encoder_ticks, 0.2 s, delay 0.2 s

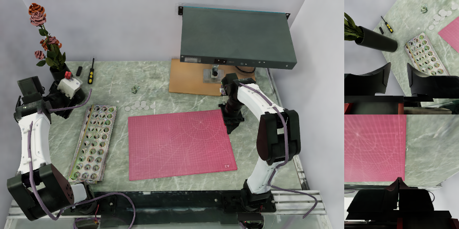R joints 10 103 77 -65 0 5, 282 -255 78, -2 -1 -100, 8 -100 1, 0. L joints 22 74 64 -36 28 54, 344 387 200, 75 -20 -63, -51 -78 -37, 49. Camera -170 6 949, 52 -2 -85, -2 -100 1
2160,3222,2922,1307,2050,2104,0,2302,2888,2772,1641,2363,2658,49

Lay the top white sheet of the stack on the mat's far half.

2160,3222,2922,1307,2050,2104,0,2227,2934,2821,1441,2298,2878,50
